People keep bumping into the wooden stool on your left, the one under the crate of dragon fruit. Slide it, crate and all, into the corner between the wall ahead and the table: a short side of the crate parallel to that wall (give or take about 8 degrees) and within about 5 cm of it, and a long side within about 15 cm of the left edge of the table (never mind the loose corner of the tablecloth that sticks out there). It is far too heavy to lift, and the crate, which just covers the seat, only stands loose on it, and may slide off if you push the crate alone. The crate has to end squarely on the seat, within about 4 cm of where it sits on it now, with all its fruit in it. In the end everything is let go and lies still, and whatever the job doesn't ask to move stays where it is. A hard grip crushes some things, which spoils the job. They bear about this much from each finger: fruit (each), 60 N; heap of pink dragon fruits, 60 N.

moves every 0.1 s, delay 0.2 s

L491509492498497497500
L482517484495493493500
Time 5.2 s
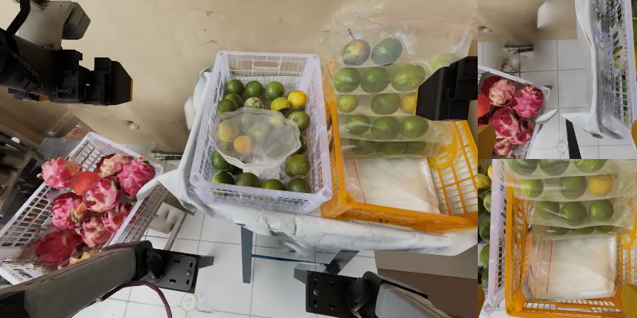C565 R571563291504588547599501490093 L436564308504588547599501489093

L475524476494491490500
L484515479497495492500
L488513478498496491500
L488514477498495490500
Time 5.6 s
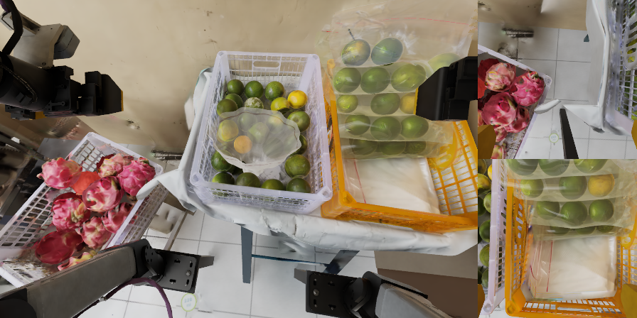C565 R571563291504588547599501490093 L428571304504591540600495501093

L483520474497492488500
L481521472497491488500
L483521473498491488500
L486518475499492489500
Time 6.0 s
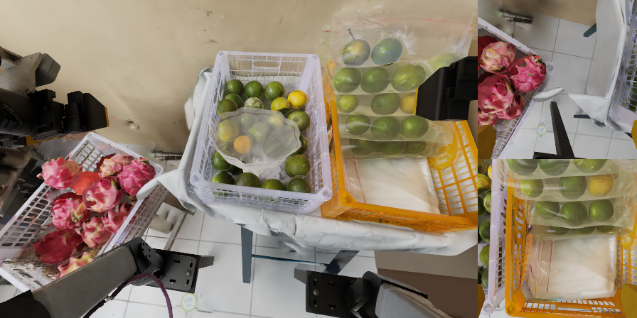C565 R571563291504588547599501490093 L420577298507593537598487513093

L487517475499492489500
L486517475499491489500
L488516476499491489500
L488518475499490488500
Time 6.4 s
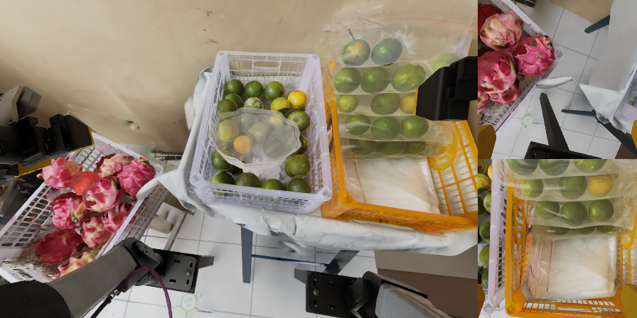C565 R571563291504588547599501490093 L411584290510593535593479529093

L487520475499489488500
L488520476499490488500
L488520475500490488500
L487519475500489488500
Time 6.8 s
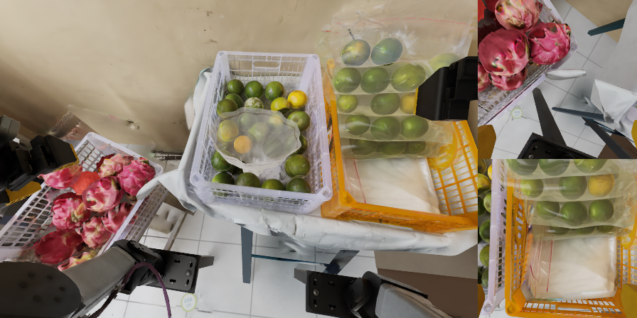C565 R571563291504588547599501490093 L403590281512593534585473545093

L489518476501489489500
L490518474501489489500
L491518473501489489500
L491518473501489489500
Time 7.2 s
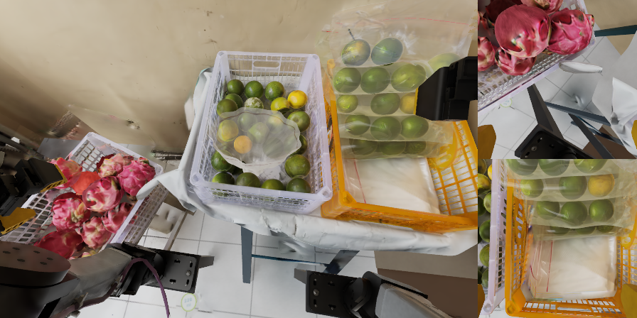C565 R571563291504588547599501490093 L396597272514593534574467559093

L492519472502489488500
L494519470502488488500
L496518470502488488500
L498518469502489488500
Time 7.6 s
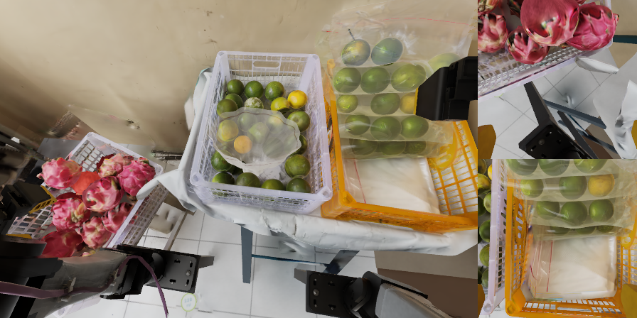C565 R571563291504588547599501490093 L390603262517592535560462571093

L500519468502489488500
L501519468502489488500
L504520466501489487500
L506520465501489487500
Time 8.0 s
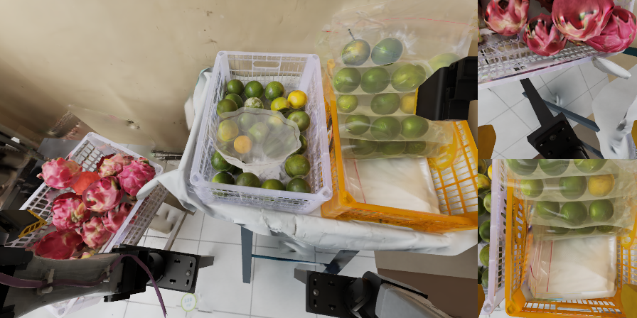C565 R571563291504588547599501490093 L385609250519590538543457579093

L508520465502489487500
L510520465502489487500
L512520466503489486500
L512520466503489486500
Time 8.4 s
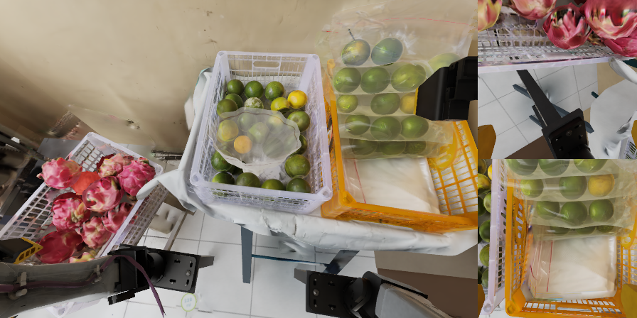C565 R571563291504588547599501490093 L384616238521589541525454585093

L514520466504489486500
L513519466504490487500
L513518465504490488500
L510510477503494492500
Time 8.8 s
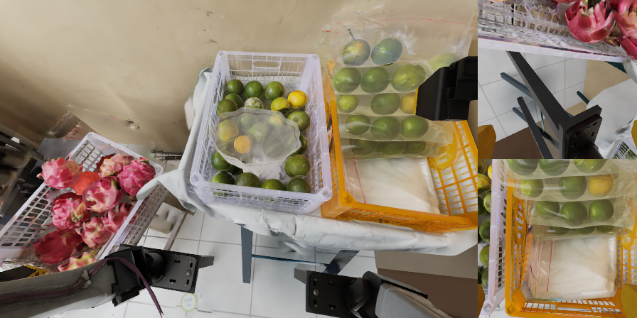C565 R571563291504588547599501490093 L386625226525585547505451587093

L512511479504494491500
L514513478505493490500
L517519474506490487500
L517513480506493489500
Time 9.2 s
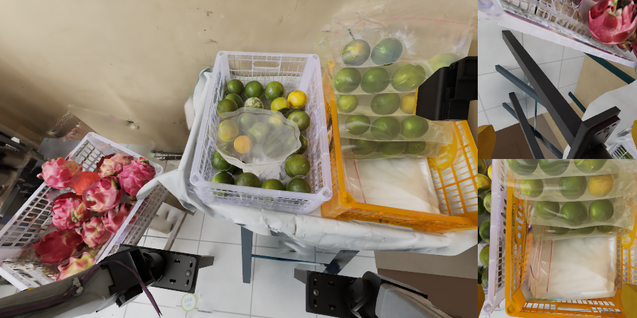C565 R571563291504588547599501490093 L388631216525583550492450586093

L517513482506493489500
L517515482506492489500
L520521479507489487500
L519515486507491488500
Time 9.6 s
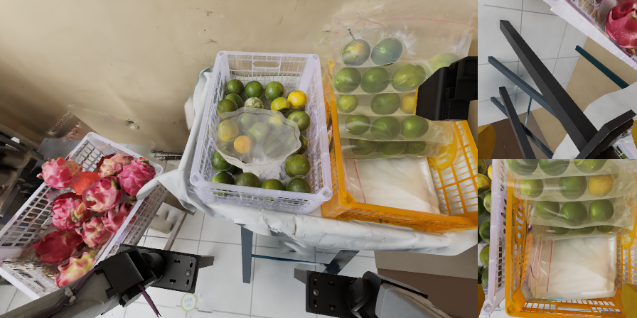C565 R571563291504588547599501490093 L391639208526580554479449584093

L520515488507491488500
L519518489507491487500
L521525487508488486500
L519517492508490487500
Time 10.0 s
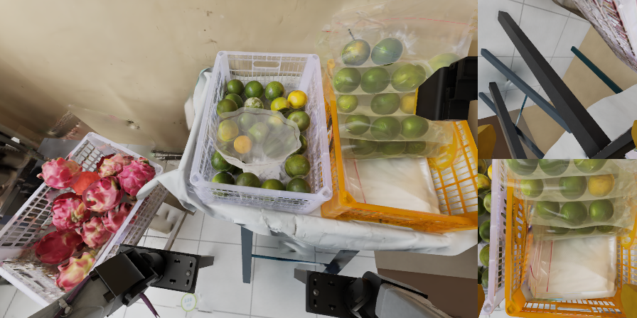C565 R571563291504588547599501490093 L395647201525577559467449580093

L519518495508490487500
L517520496508490486500
L519527495509488485500
L521533498510486483500
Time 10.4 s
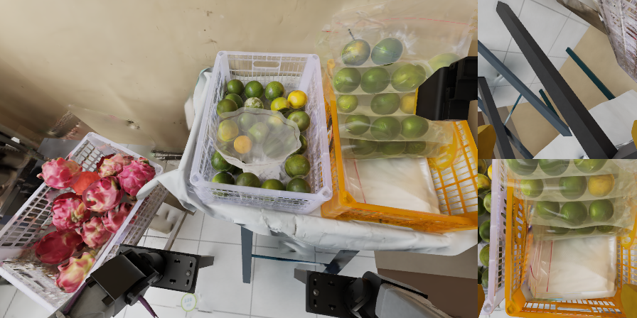C565 R571563291504588547599501490093 L399656195524573564455450574093

L520533501510485483500
L516531503509485483500
L512531508509485483500
L509532511509485483500
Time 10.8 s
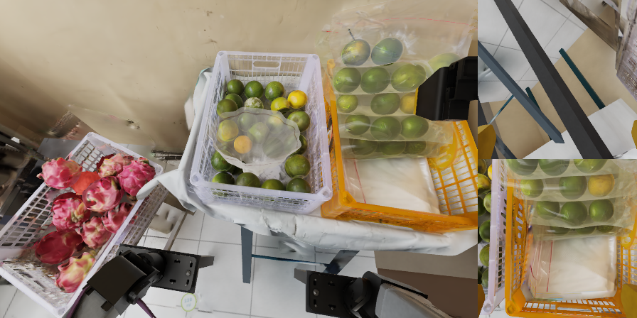C565 R571563291504588547599501490093 L402670192522568570440453565093

L507530513510485483500
L502530517510483483500
L497529520510482483500
L495527522510482484500
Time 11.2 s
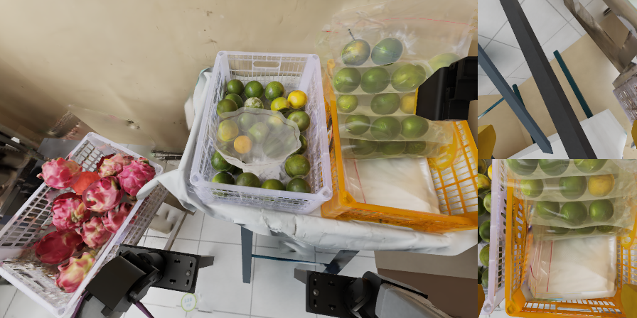C565 R571563291504588547599501490093 L404684191521565573427461556093

L490526526510482483500
L486524529510482483500
L484522531510482483500
L479519535511483483500
